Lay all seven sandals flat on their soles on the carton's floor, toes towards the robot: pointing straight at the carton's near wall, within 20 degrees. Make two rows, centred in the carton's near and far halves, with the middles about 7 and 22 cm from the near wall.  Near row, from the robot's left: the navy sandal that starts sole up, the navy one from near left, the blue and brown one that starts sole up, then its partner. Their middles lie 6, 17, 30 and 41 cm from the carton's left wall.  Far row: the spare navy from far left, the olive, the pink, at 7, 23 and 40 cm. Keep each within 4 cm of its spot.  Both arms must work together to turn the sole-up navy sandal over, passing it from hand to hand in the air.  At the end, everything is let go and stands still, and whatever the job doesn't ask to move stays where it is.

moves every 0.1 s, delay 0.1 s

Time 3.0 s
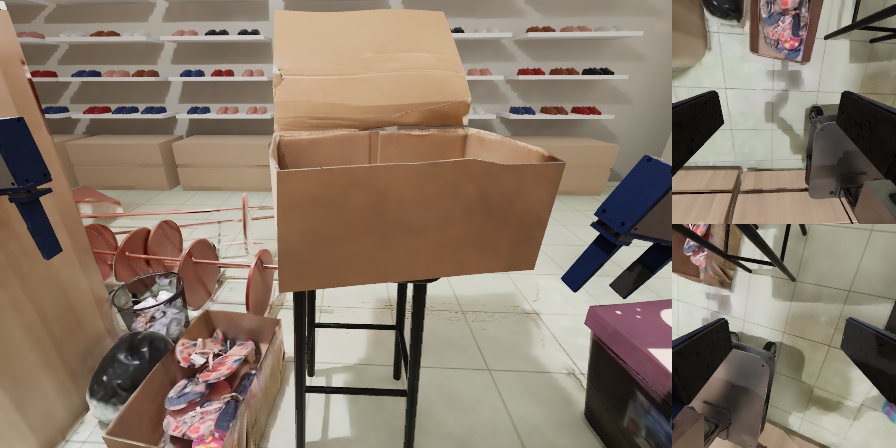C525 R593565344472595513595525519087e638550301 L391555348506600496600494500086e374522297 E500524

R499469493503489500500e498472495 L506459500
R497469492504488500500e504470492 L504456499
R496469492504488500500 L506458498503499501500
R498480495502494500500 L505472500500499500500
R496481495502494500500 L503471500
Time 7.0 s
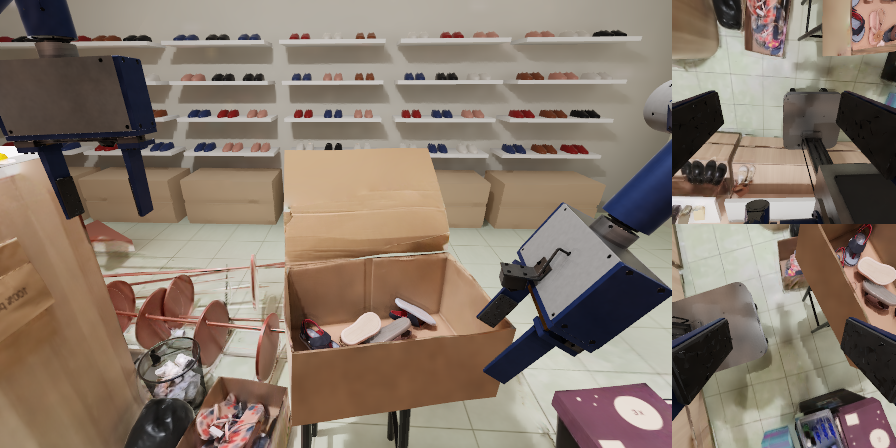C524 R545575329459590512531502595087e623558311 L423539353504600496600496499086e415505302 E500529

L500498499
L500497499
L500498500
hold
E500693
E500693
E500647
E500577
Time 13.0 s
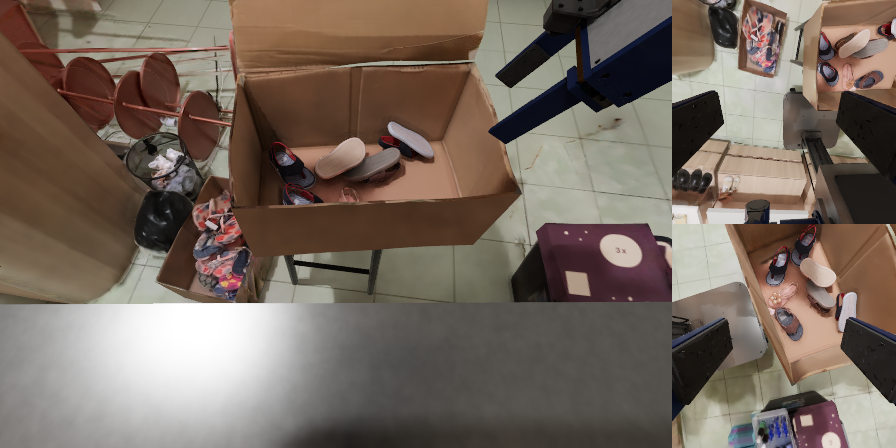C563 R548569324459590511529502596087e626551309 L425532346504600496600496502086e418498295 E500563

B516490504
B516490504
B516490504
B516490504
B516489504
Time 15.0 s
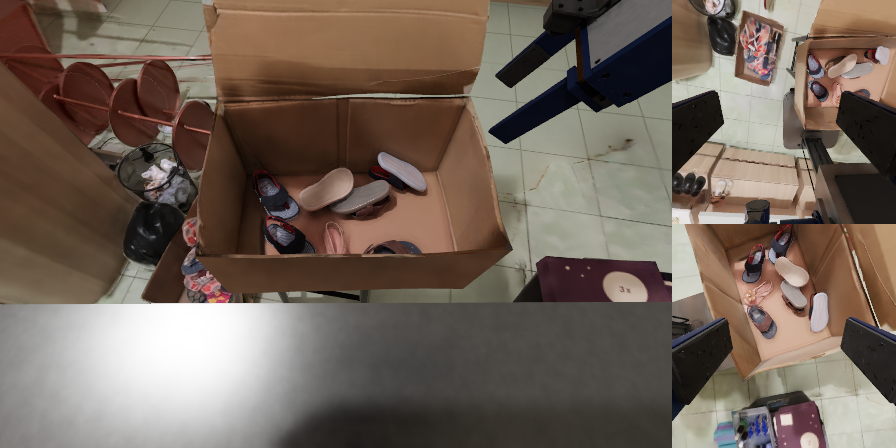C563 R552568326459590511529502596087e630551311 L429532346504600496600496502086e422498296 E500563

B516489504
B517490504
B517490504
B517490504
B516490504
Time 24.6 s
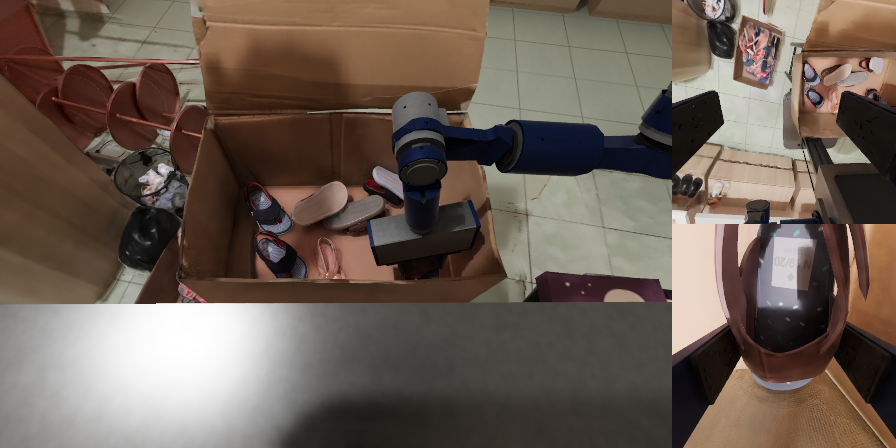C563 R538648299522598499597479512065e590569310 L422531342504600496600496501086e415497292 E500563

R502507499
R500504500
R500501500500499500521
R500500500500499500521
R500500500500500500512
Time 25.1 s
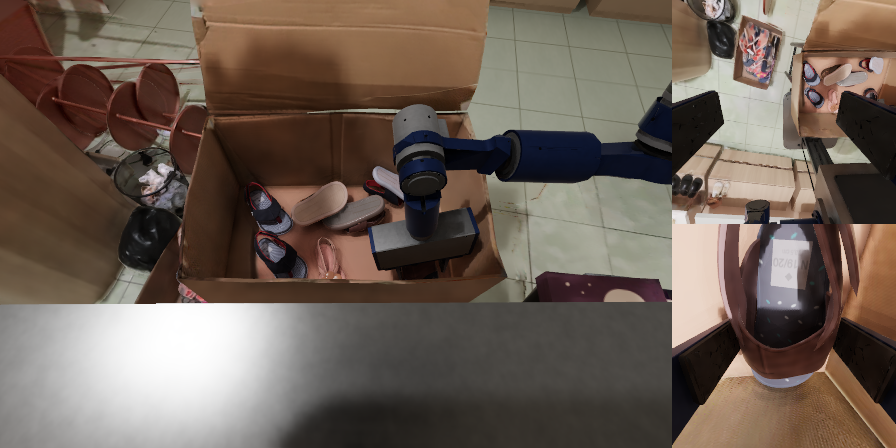C563 R538650299522598500597479512086e591570309 L422531342504600496600496501086e415497292 E500563

hold
hold
hold
R495479500
R490457500
R492468501500500500485
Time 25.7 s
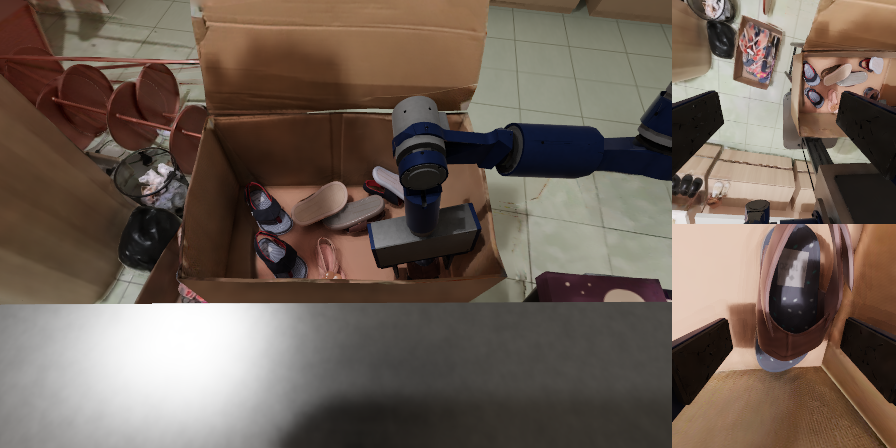C563 R536642299522598499597479512086e590568310 L422531342504600496600496501086e415497292 E500563

R496485500500500500485
R499494500500500500494
hold
hold
hold
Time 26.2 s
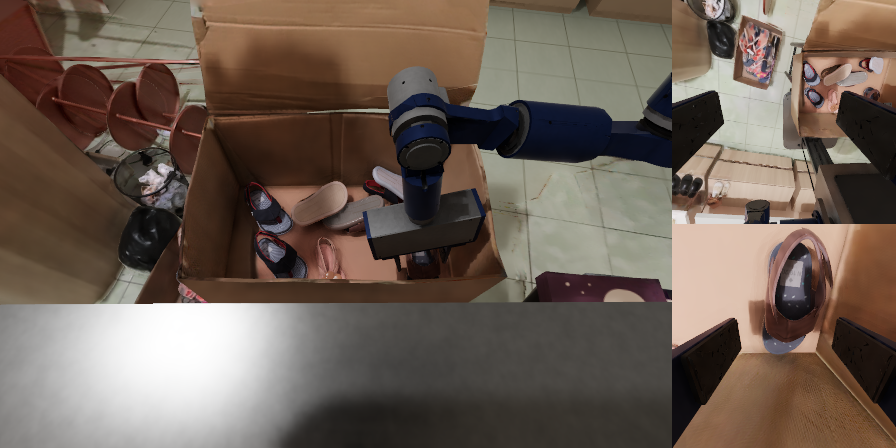C563 R535638299521598500597479512072e588565311 L422531342504600496600496501086e415497292 E500563

R494501501500503502500e499500500
R476505504499512507500e497499500
R456508509498522513500e495499500
R440508516498531517500e494499500
R431505526496537520500e493499500
R429501536495539521500e493499500
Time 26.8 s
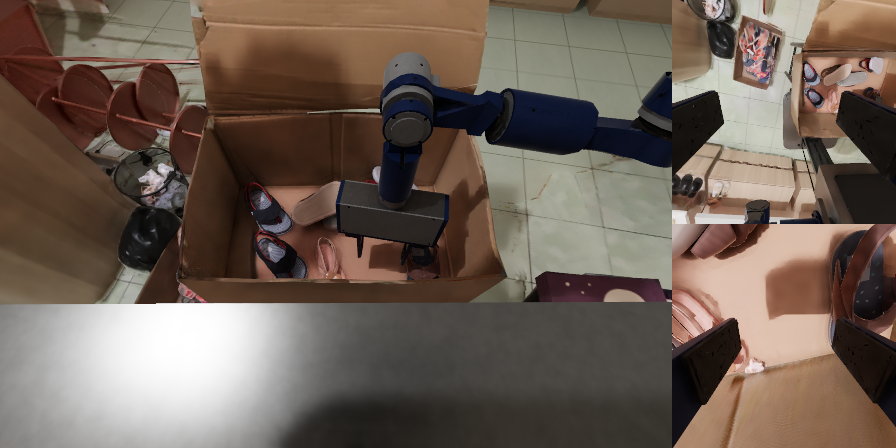C563 R510641306493599491594503467072e586564311 L422531342504600496600496501086e415497292 E500563

R433496543495539520500e492499500
R443492545496534518500e493499500
R459492539497526514500e495499500
R477494524497516508500e497499500
R492497509499506503500e499500500
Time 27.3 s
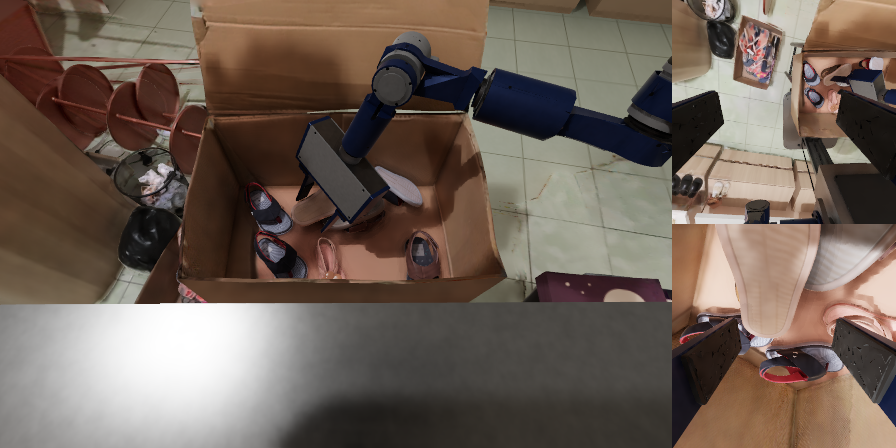C563 R484638326462592497558521421072e583564311 L422531342504600496600496501086e415497292 E500563

R499499502
hold
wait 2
R496504500
R491509499501501501500
R490510499
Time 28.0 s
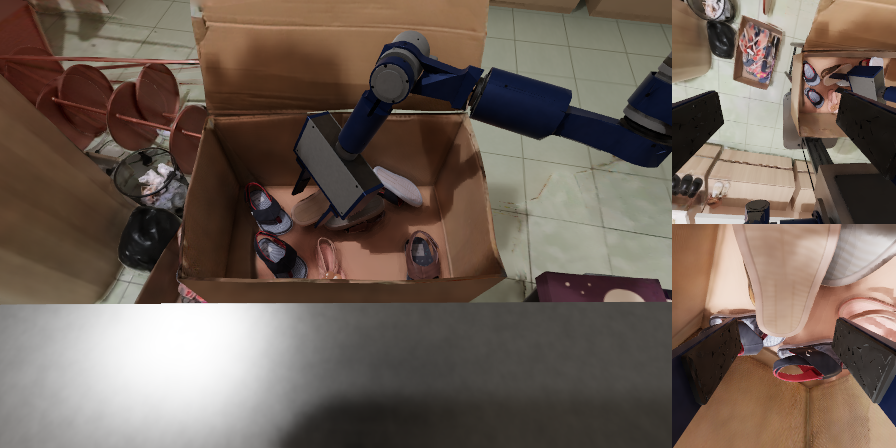C563 R482639327460592498556523420072e581565310 L422531342504600496600496501086e415497292 E500563

R493507500
R494508500
R494511499501500501500
R494512499
R496509500
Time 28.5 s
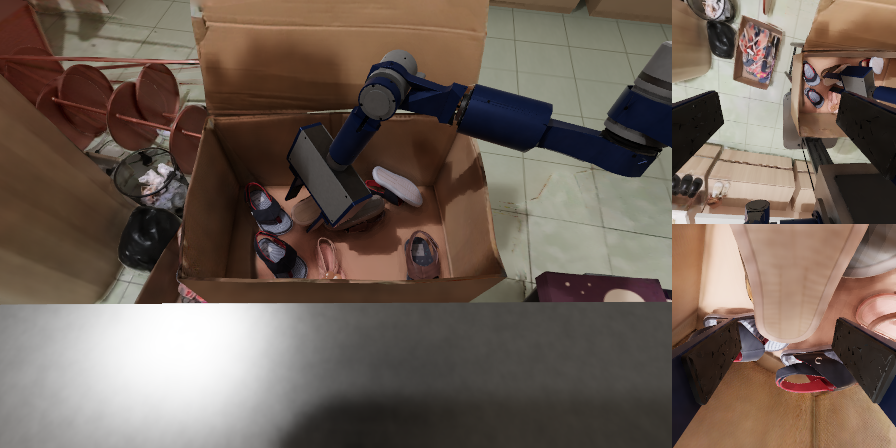C563 R478645326459591499556524420072e578568309 L422531342504600496600496501086e415497292 E500563

R495509500
R494512500
R495511499
R498505499500500500460
R500501500500500500460
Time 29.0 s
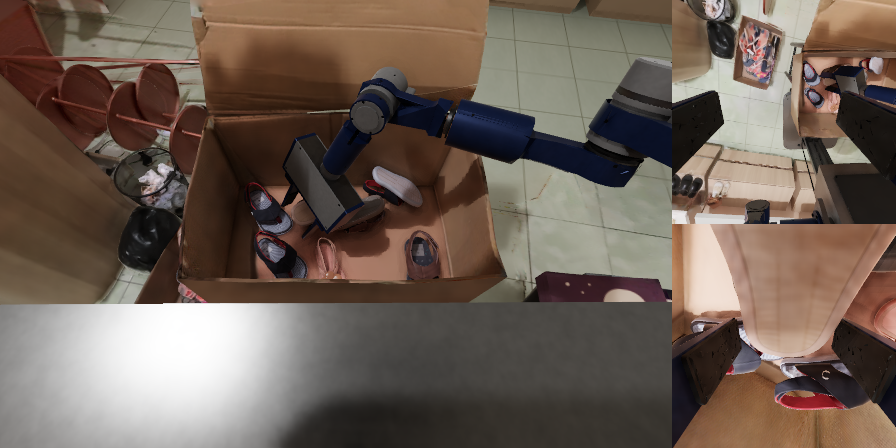C563 R476650326459591499556524420049e576571308 L422531342504600496600496501086e415497292 E500563

R500500500500500500460
R500500500500500500460
R500500500500500500460
R500499500500500500460
R501477500502498500490
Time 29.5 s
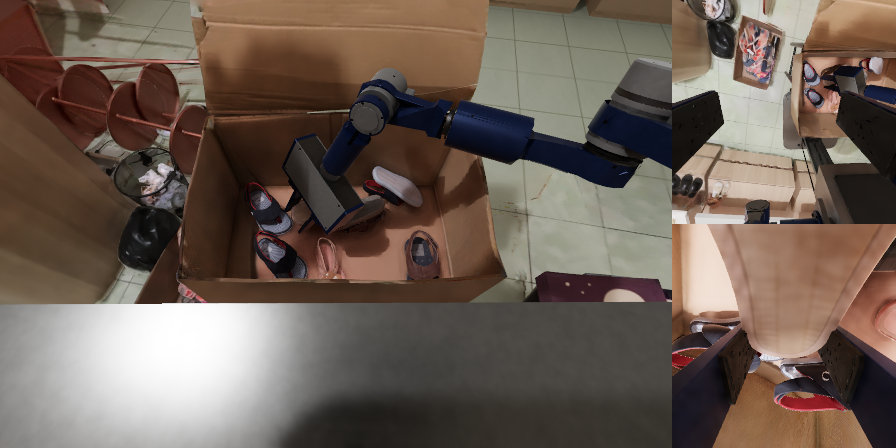C563 R476650326459591499556524420046e576569309 L422531342504600496600496501086e415497292 E500563

R503455499504497499490
R505458498508493499490
R508469496512488500490
R509473496513487500490
R509474497514487499490
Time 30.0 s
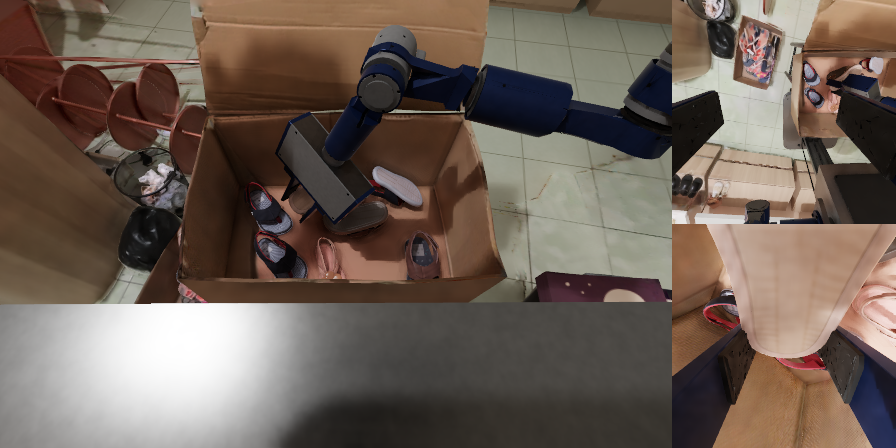C563 R478631324459591507567535435046e581559311 L422531342504600496600496501086e415497292 E500563

R509474496514487499490
R509473495513487500490
R509474496513487500490
R509474495513487499490
R509474496513487499490
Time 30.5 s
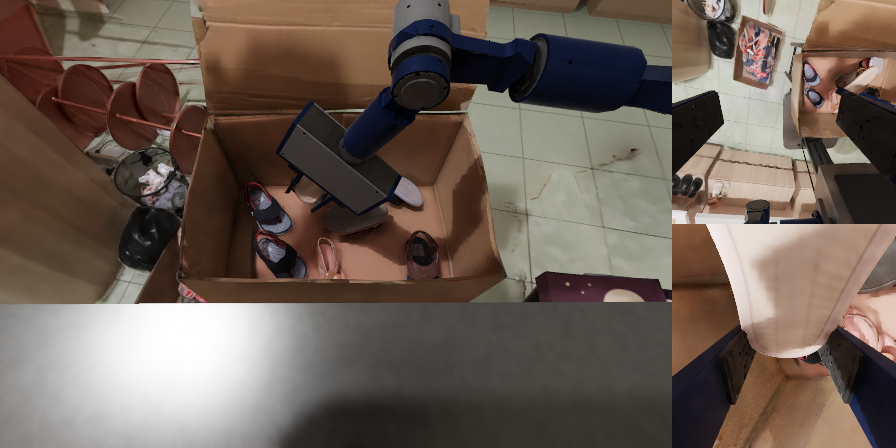C563 R483617321456588520580548465046e588548312 L422531342504600496600496501086e415497292 E500563

R508474495514487500490
R508474496514488500490
R508474495513487499490
R509474496513487499490
R509473495513487500490
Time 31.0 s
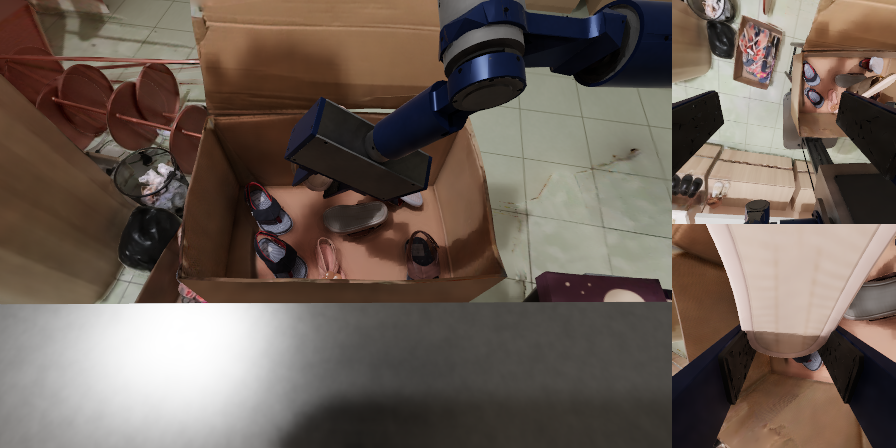C563 R488603319451582530586552498046e595537311 L422531342504600496600496501086e415497292 E500563

R508473495513487500490
R508474496514488500490
R507479496513488499490
R505483498512488499490
R503488498512488500490
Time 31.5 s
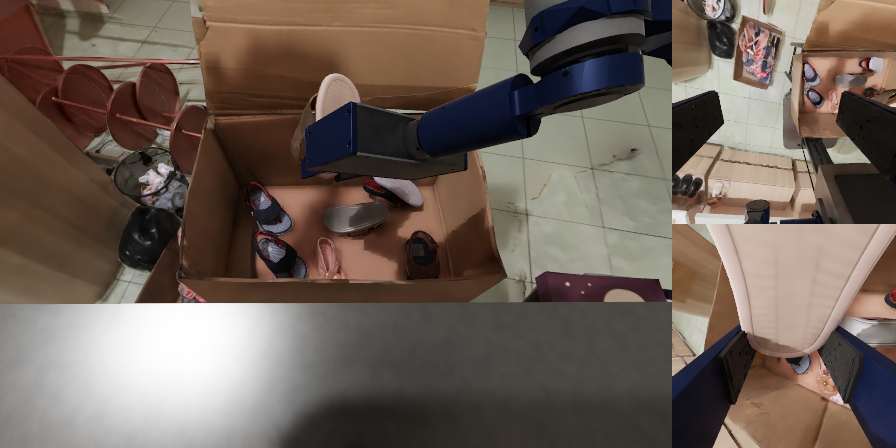C563 R491591316444574537582547531046e604530308 L422531342504600496600496501086e415497292 E500563

R502492498512488500490
R501496499512488500490
R501499501513488500490
R500499501513488499490
R500499500513488499490
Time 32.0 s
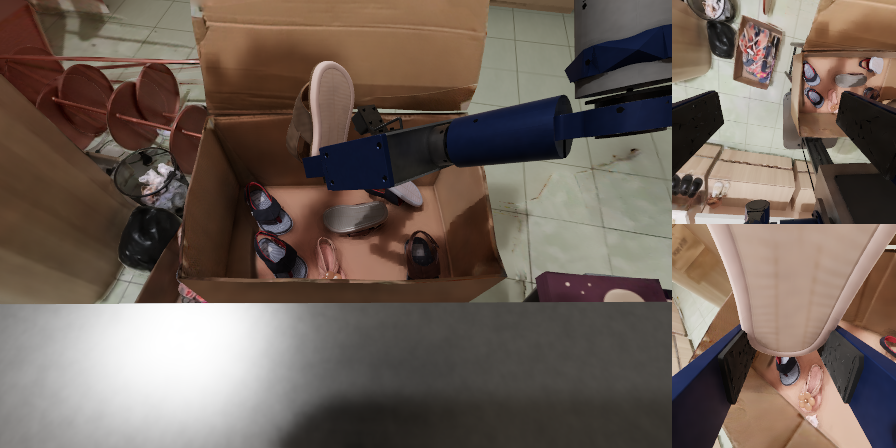C563 R492589316435565539572536560046e611530306 L422531342504600496600496501086e415497292 E500563

R500499500513488500490
R500500500512488500490
R500500500512487499490
R500500500513487499490
R500500501513488500490
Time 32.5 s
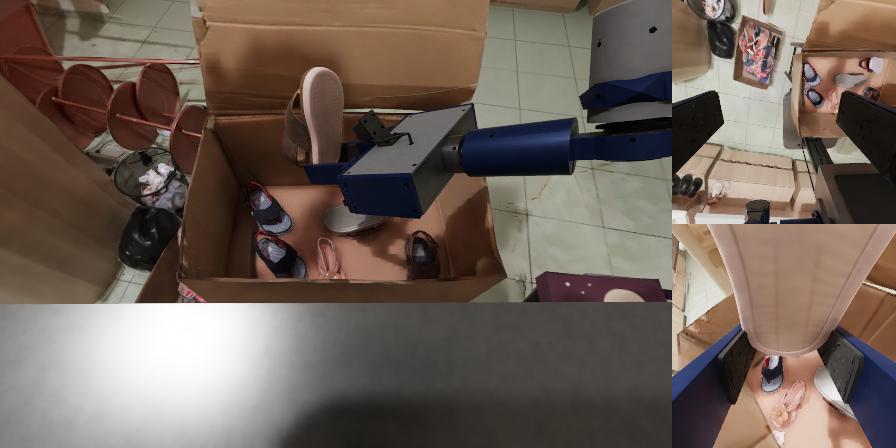C563 R491588316425555537554517582046e618531304 L422531342504600496600496501086e415497292 E500563

R500499500512488500490
R500499500512488500490
R500499501513488500490
R501500500513488499490
R500499500512488499490
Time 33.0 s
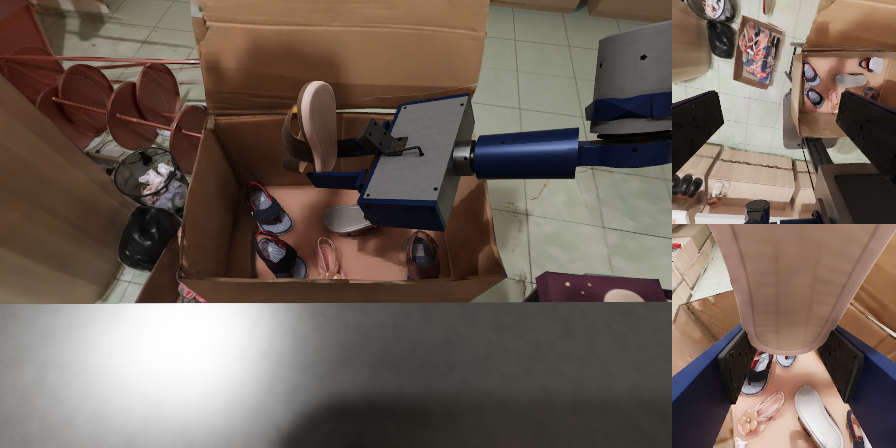C563 R491588315417547531532495594046e624531302 L422531342504600496600496501086e415497292 E500563

R500500500512488500490
R500499500513488500490
R500500500509491500490
R501500500504495500490
hold
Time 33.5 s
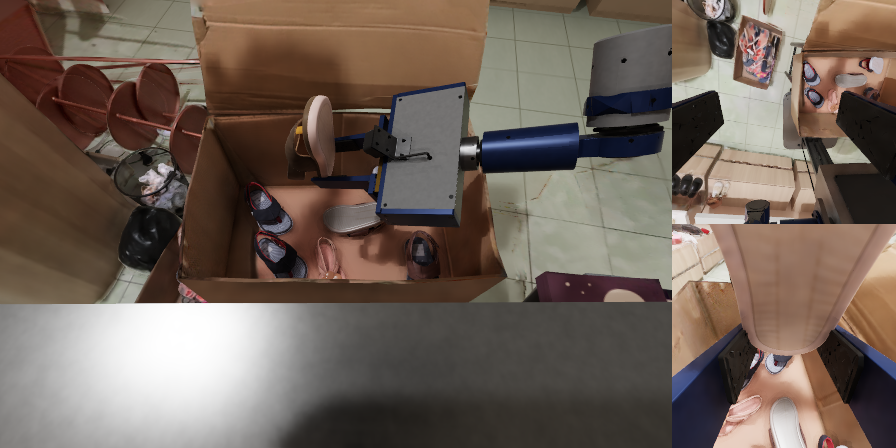C563 R492588315412542524515477596046e626528299 L422531342504600496600496501086e415497292 E500563

hold
hold
hold
L501502501499501499500e498500501
L503512503497506496500e493503504
L507525506495512492500e486507507
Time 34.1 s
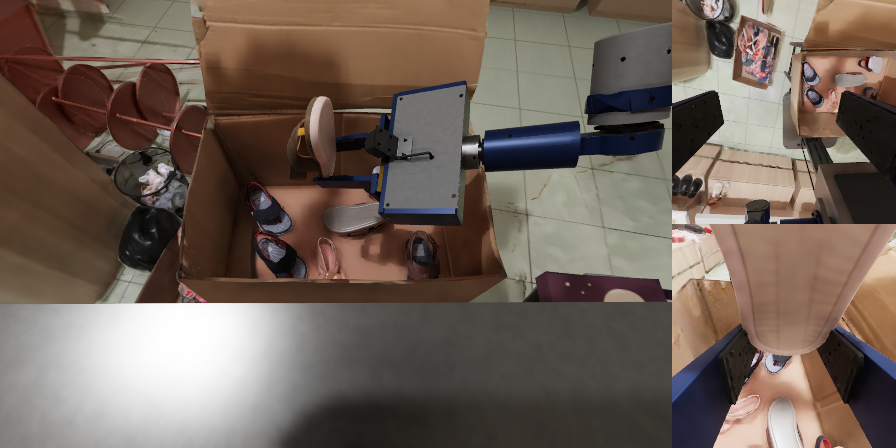C563 R492588315412542524515477596046e626527299 L423533343506600495600493497086e412499293 E500563

L512536507493517489500e480511510
L516543504493521486500e475515512
L522548501493524482500e468517512
L528546497495527478500e468524513
L533543490497528476500e464527512
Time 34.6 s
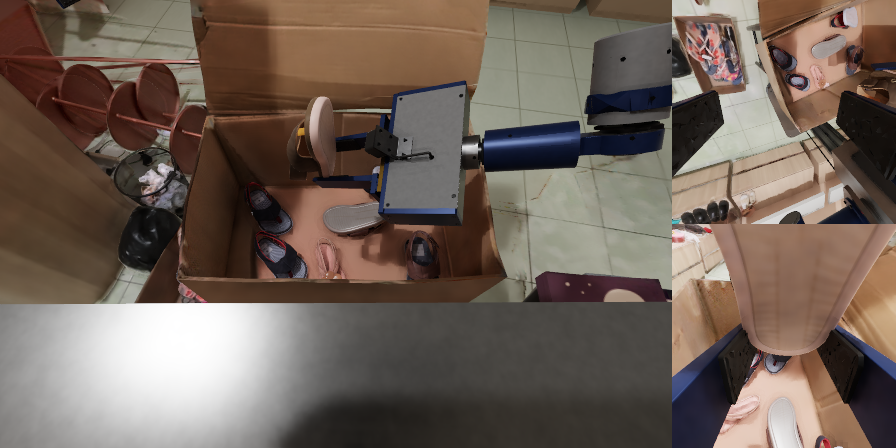C563 R492588315412542523515477596046e626527299 L434556344529592475583462459086e399507298 E500563

L536537483500528474500e461528509
L537528480503526472500e460531506
L536516477506524471500e461533504
L533506475509522471500e463532501
L529497476511518472500e466531498
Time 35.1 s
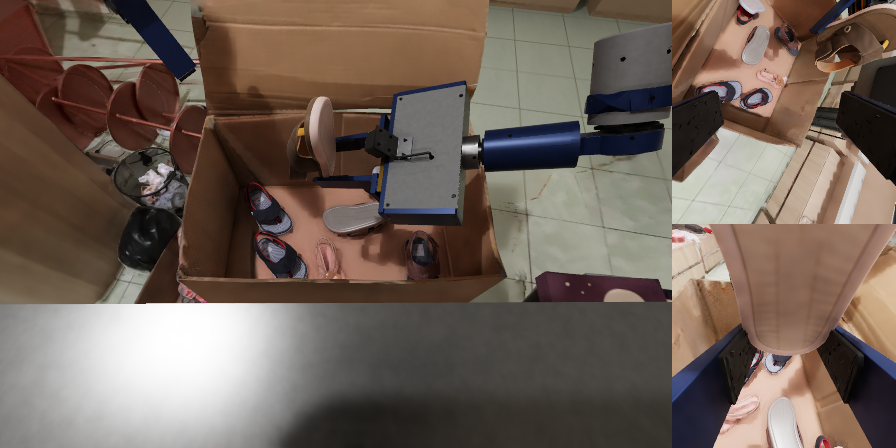C563 R492588315412542523515477596046e626527299 L454568332557572460525439425086e380523301 E500563

L523491478511514475500e470529496
L517488480511512479500e475525495
L512487484511508483500e479521494
L507490488508505487500e484516494
L503494493505503493500e491508497
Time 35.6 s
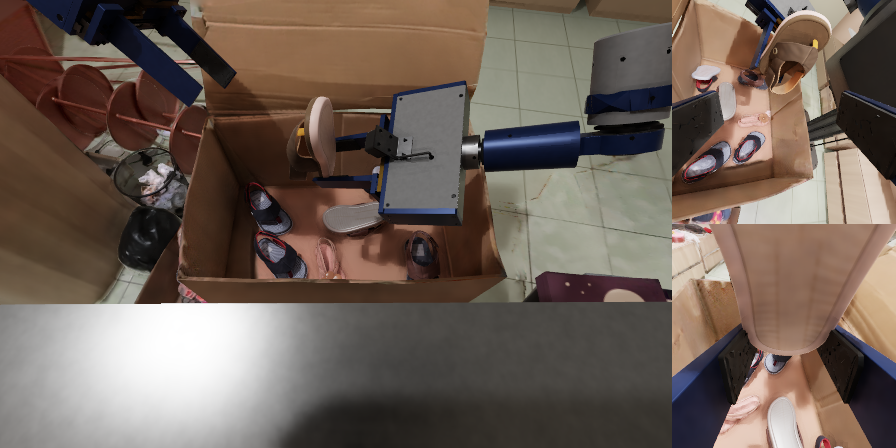C563 R492588315412542523515477596046e626527299 L463562322573555460487454412086e367535299 E500563

L501497498502501497500e497503499
L501499500
hold
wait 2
L503503498501501498500e500505501
L512511495504505492500e499520503
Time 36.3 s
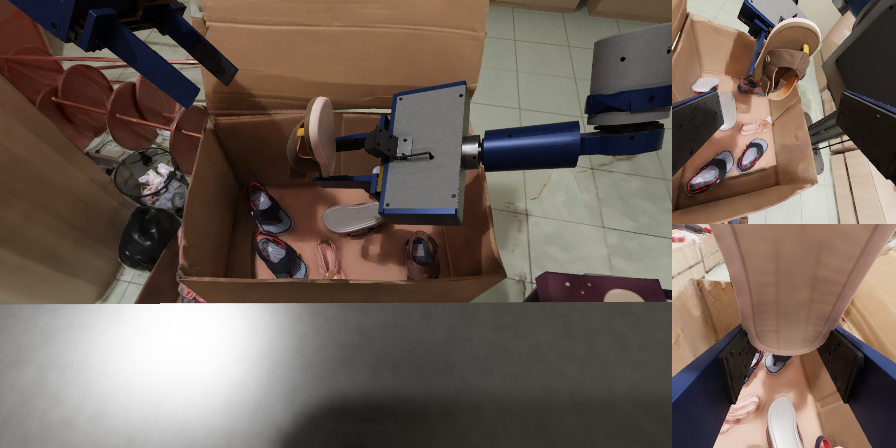C563 R492588315412542523515477596046e626527299 L464562322575553460484456411086e364541298 E500563

L521518492507507484500e498538503
L527521488510507478500e496552500
L528519487512506475500e496559495
L524515488512503474500e496561489
L518508492512499476500e496555484
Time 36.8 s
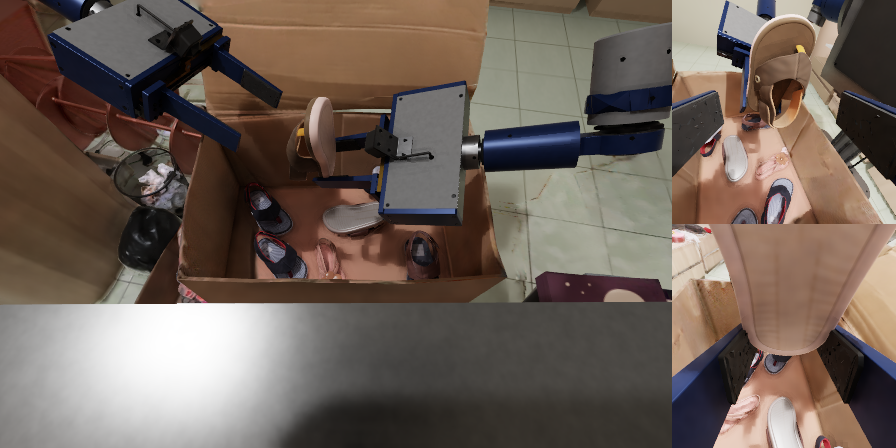C563 R492588315412542523515477596046e626527299 L477570316587528460462488408086e363562297 E500563

L512506495509497482500e497544484
L506502498505498489500e499525489
L502501500502499496500e500509496
hold
hold
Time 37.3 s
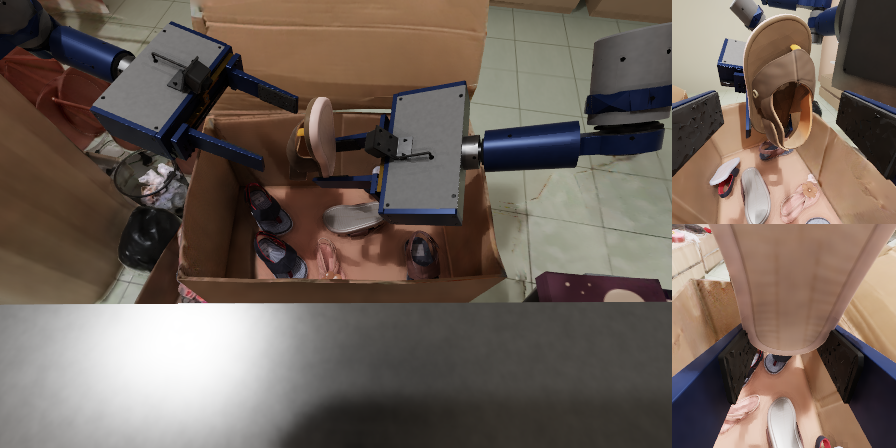C563 R492588315412542523515477596046e626527299 L481572315592515465464504407086e362577292 E500563

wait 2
L505499498500500499500
L510499496500499498500
L510498496501499498500
L509499497501499498500
L507499498
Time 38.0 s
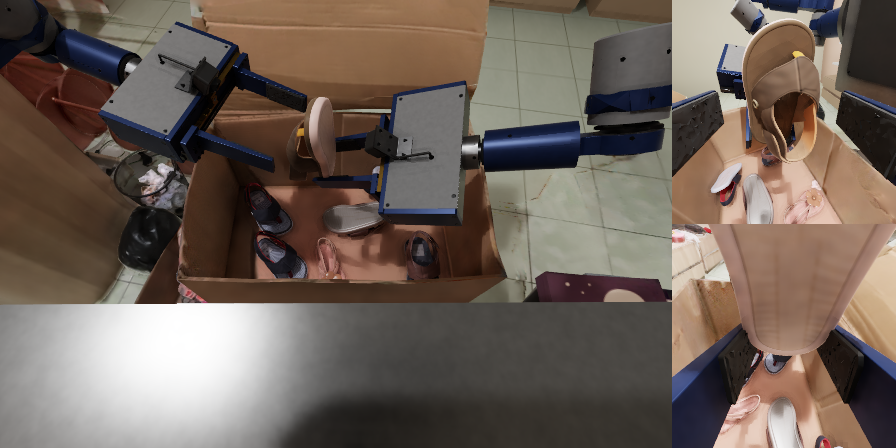C563 R492588315412542523515477596046e626527299 L485571314593513466465506406086e363578292 E500563

L506500497
L507500497e506507501
L507500498e506507501
L506501498
L505500498
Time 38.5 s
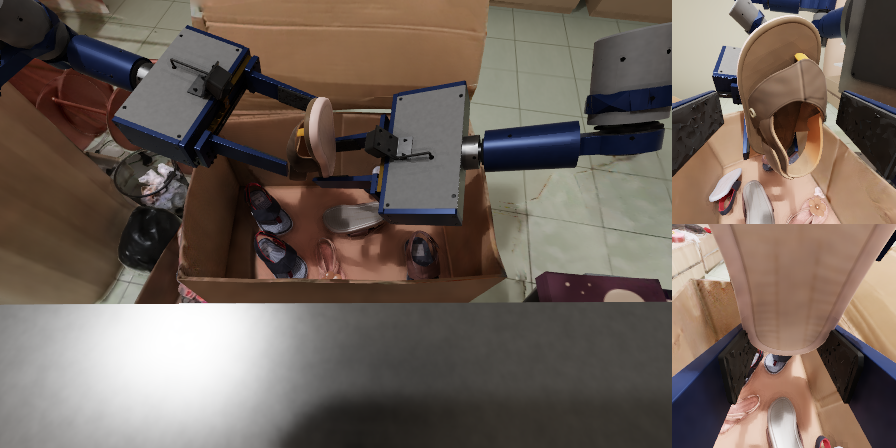C563 R492588315412542523515477596046e626527299 L488571313593513467466507406086e365580292 E500563

L504500498
L504500498
L504500498
L504501499
L503501499
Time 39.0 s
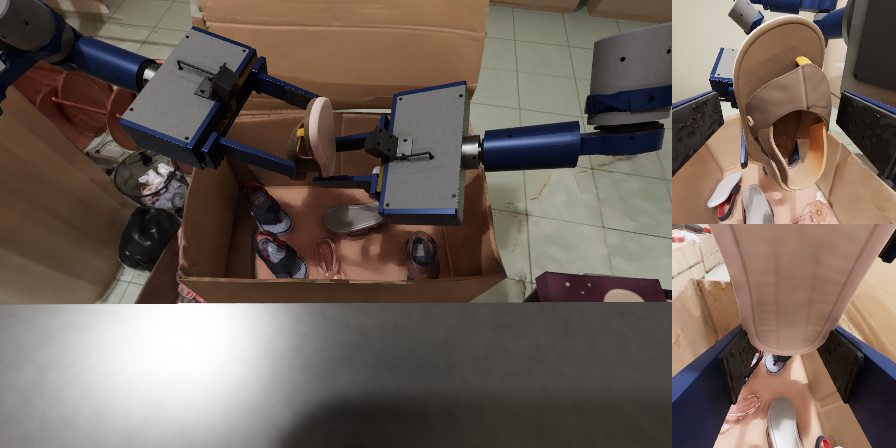C563 R492588315412542523515477596046e626527299 L490571312593513467466507406086e366581293 E500563

L503500499
L504500499
L504500498
L504500498
L504501498
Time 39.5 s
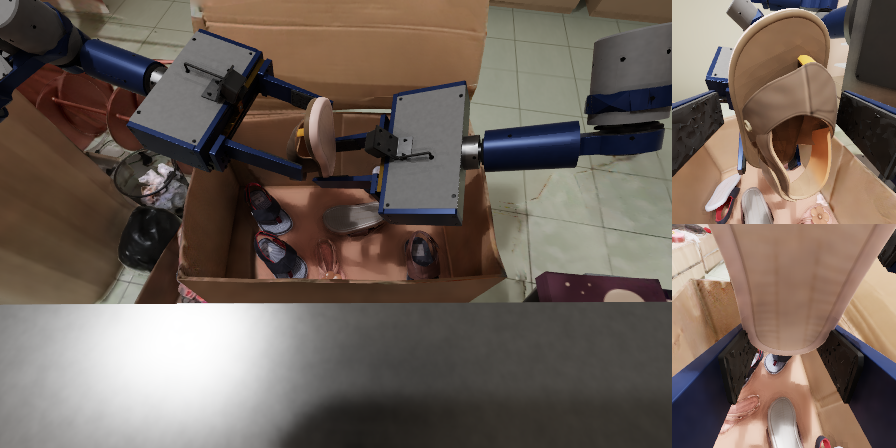C563 R492588315412542523515477596046e626527299 L492571311593513467466507406086e367581293 E500563

L504501498
L502500499500500500460
L501500500500500499460
L501500500500500499460
L500499500500500500460
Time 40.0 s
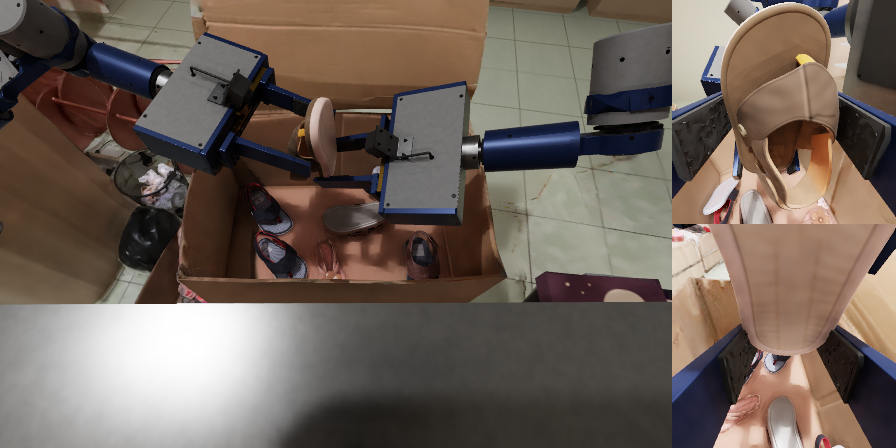C563 R492588316413543524515477596046e626527299 L493572310593512467466507406068e367581293 E500563

L500499500500500500460
hold
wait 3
R499499500500500500524
R500500500500500500524
R505496498500500500532
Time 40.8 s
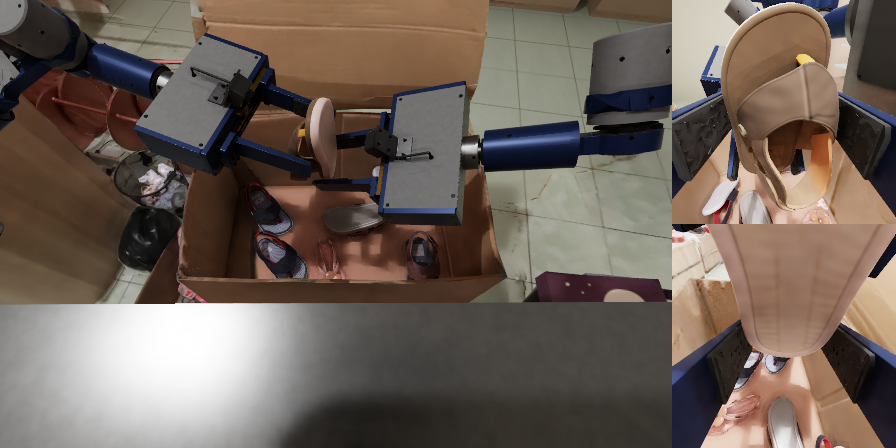C563 R491588315412542523515477596069e627525298 L493572310593512467466507406068e367581293 E500563

R510494498500500499517
R511493498
R511492497
R512492497
R512492498e509489488
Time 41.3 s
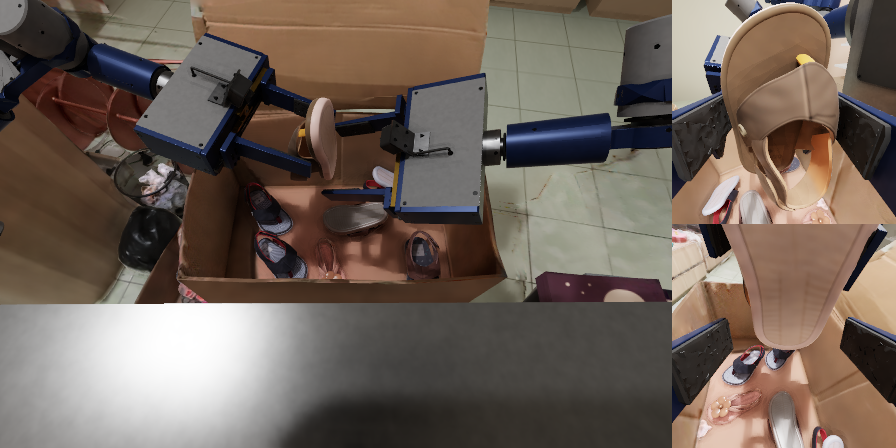C563 R497584314412543523514477596086e629520294 L493572310593512467466507406068e367581293 E500563

R507495499e506496494
R502499500 L495496501
R501500500 L490493501
R501499501 L489492501500499500490
L489492501
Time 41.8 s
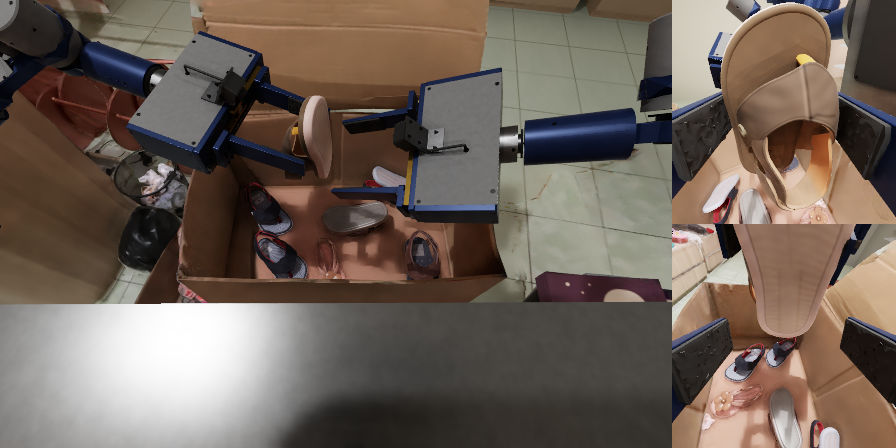C563 R499582313412543523514477596086e631517292 L490570311594512467466506406068e365581292 E500563

R501499499 L489491501500499500490
L489491502
L489491502501499500490
R501500501 L492494500
R501499500 L492494497500498500490
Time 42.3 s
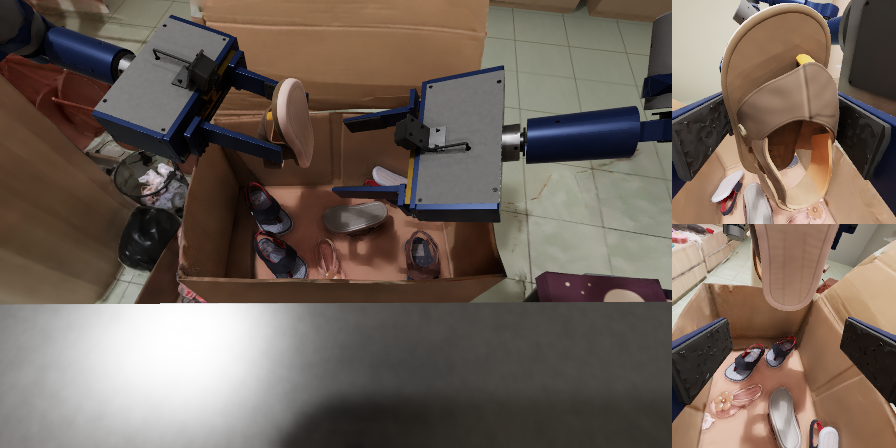C563 R499582313413543523514477596086e631516291 L485566311594512469468507406068e361579290 E500563

L491492495500497500490
R501499500 L491492494500497500490
R501498500 L490492494500496500490
R501498500 L490492494501496500490
L490492494501497500490
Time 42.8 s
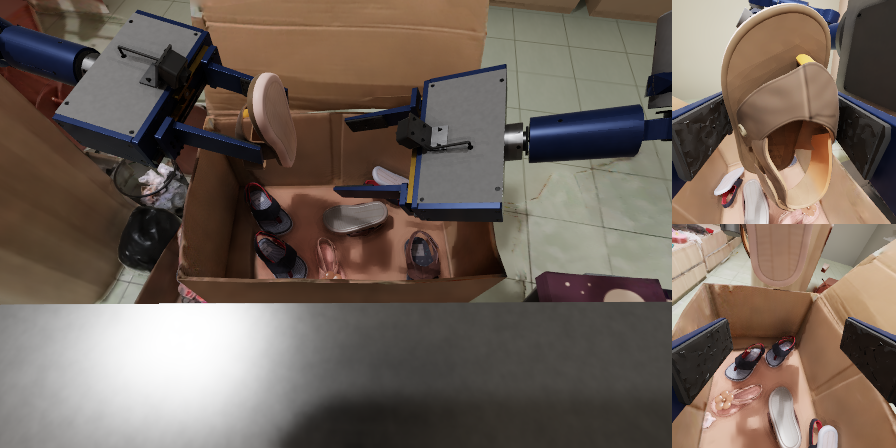C563 R499581313413543523514477596086e631515290 L480562308596512474473508404068e355578285 E500563

R500498500 L491492494500497500490
L492493495
R501499500 L493494496501498500490
R501499500 L493494496501497500490
L493494495
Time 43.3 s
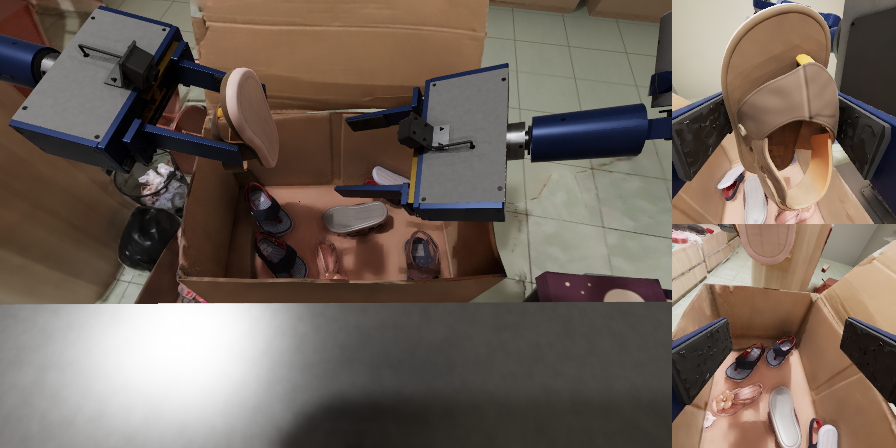C563 R500581313413543523514477596086e631515290 L476558305597512479478508403068e349576281 E500563

R501498500 L494495496500498500490
L495495497500497500490
L495496497
L495496497
R500498500 L496496498500499500490
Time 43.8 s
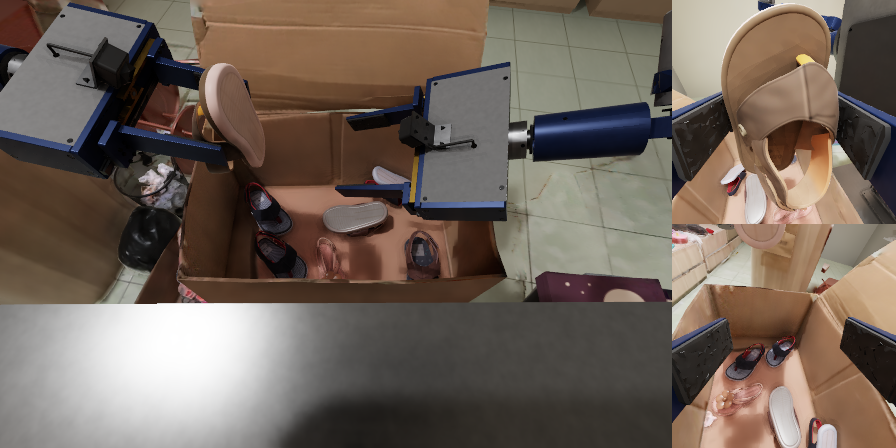C563 R500581313413543523514477596086e631514290 L473556303598512482481509402068e346575277 E500563

L497497498500498500490
L497497498
L497497498
L497497498500499500490
L497498498
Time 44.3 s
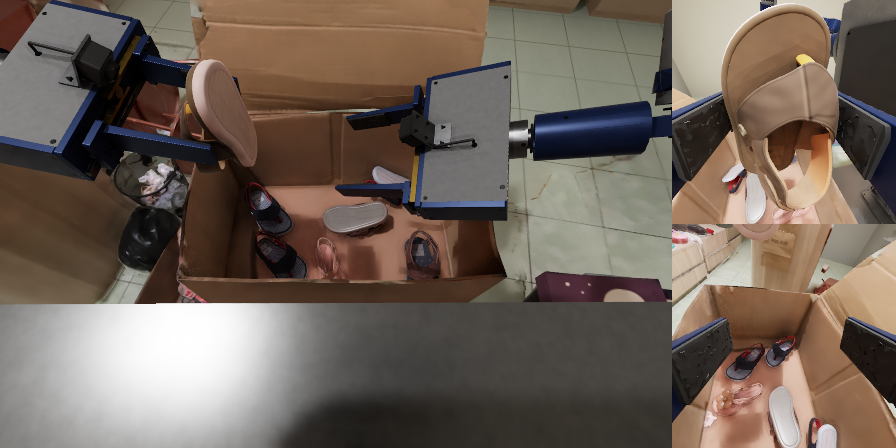C563 R500580313413543523514477596086e631513289 L471555302598513484483509402068e344574275 E500563

R501499500 L497498498500499500490
L497497498
L497497498501499500490
L497497498
L498498499500499500490
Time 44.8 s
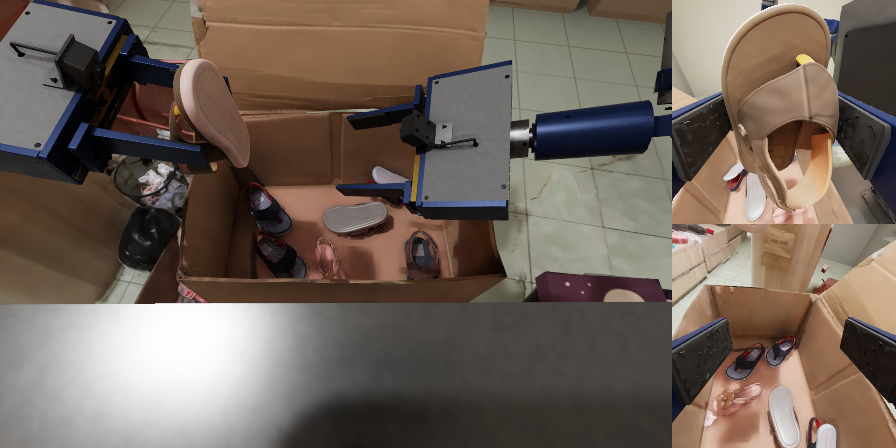C563 R500580313413543523514477596086e631513289 L470553301598513486485509402068e342574273 E500563

R501498500 L498498499
R502496499 L498498499
R501497499 L499499499500499500490
hold
hold
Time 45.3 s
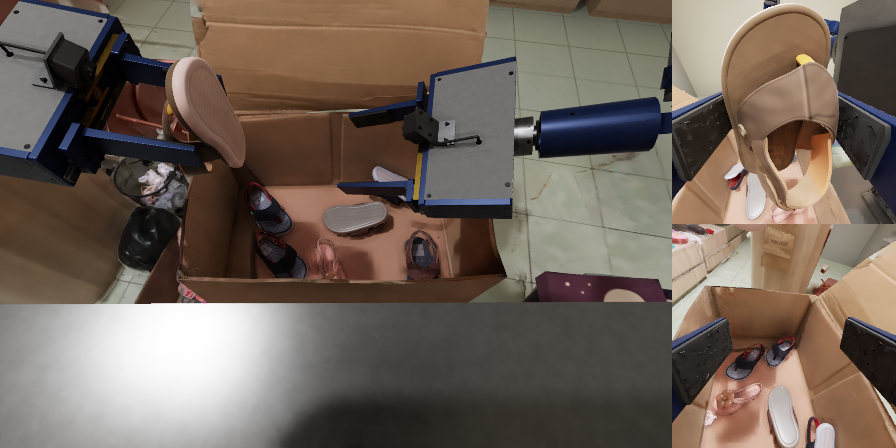C563 R500579313413543523514477596086e631511288 L469553300598512487486509401068e341573272 E500563

hold
hold
R500501504501501499500e501505503
R499507514503503496500e495505507
R498515526504505491500e486502512
R498521532505505486500e478501515
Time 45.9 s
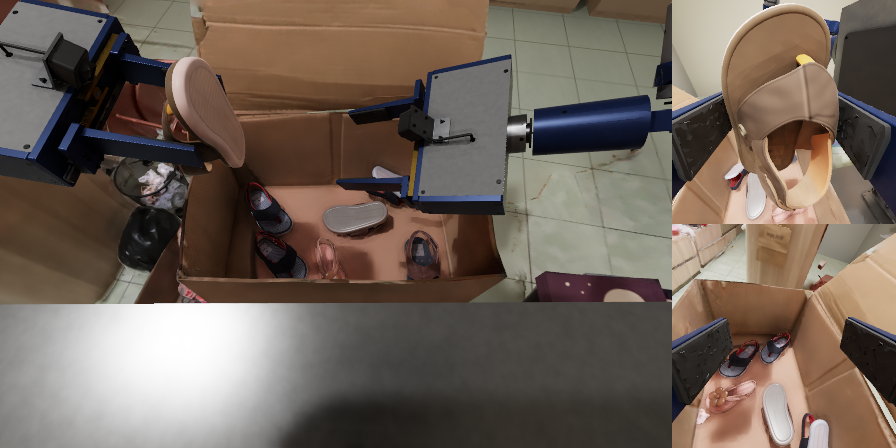C563 R500583319417547529516471594086e628513291 L469553300598512487486509401068e341573272 E500563

R499526534505505482500e472501517
R500530531504504480500e468503519
R501531524502503479500e465504519
R501530513500501478500e464505517
R501527503498499478500e464506515
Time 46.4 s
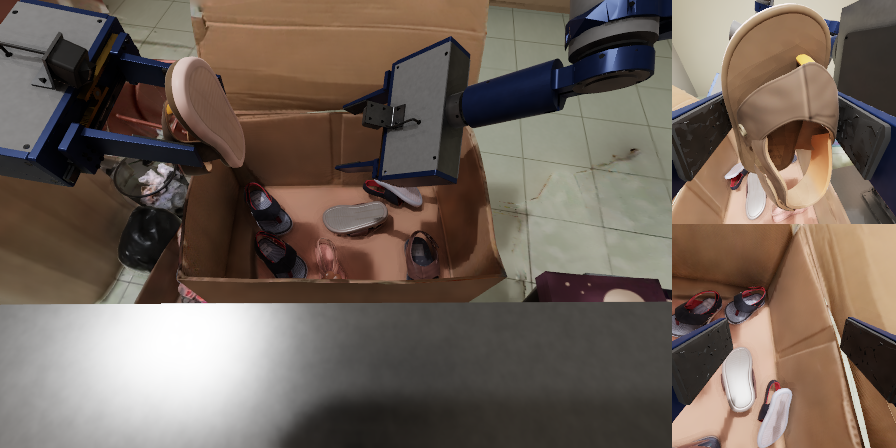C563 R500598334442572538509460591086e612514300 L469553300598512487486509401068e341573272 E500563

R501524495496497481500e467507512
R501519491496496484500e473506509
R500513489496497488500e478505506
R500507492497498493500e488503503
R500502497e496501501
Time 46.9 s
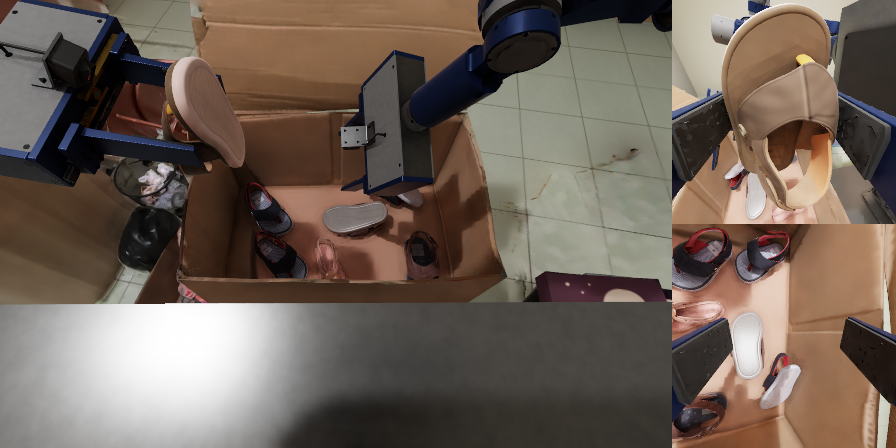C563 R501608330462587530494465593086e599517304 L469553300598512487486509401068e341573271 E500563

hold
hold
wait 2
R500504502500500499500e497502502
R500515506498502496500e487509505
R500529508495504491500e474518510
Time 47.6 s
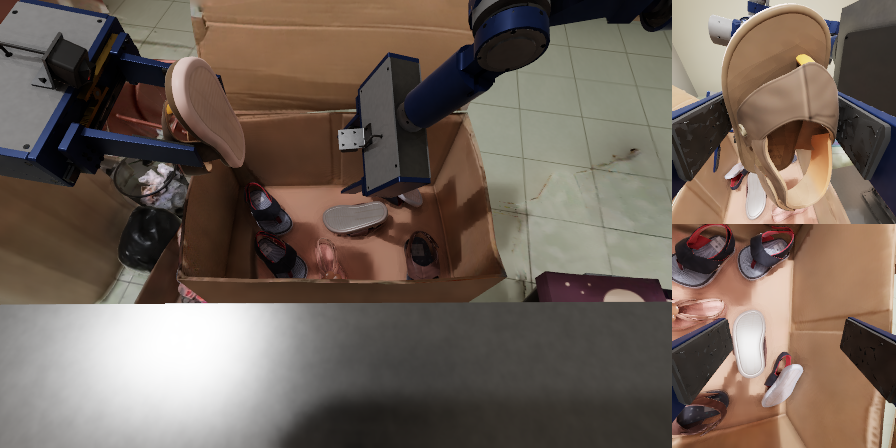C563 R501610332465589529494467594086e594520306 L469553301598512487486509401068e341573272 E500563

R499539507492505488500e464526511
R498545501489506486500e458531510
R499545493488506485500e456534506
R498543485488504486500e458534502
R497535481489503489500e462529498
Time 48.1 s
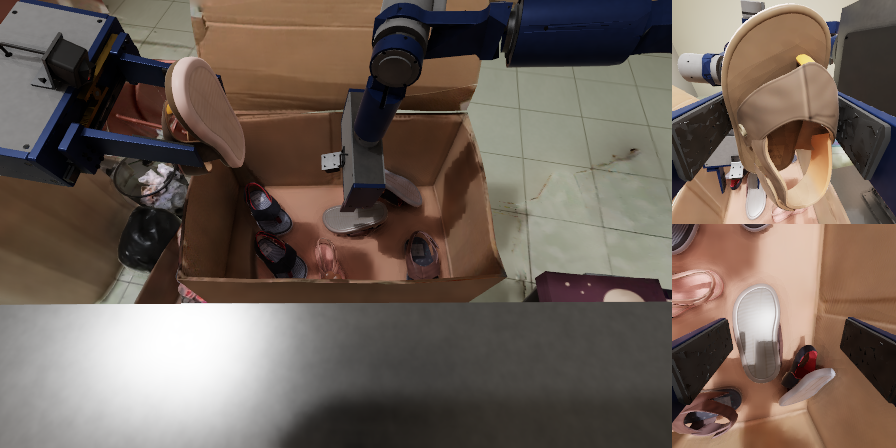C563 R501633331492599514497486599086e576534309 L469553300598512487486509401068e341573271 E500563

R497526481491502492500e471522497
R498515487494501495500e482514497
R499505494498501498500e492506498
hold
hold
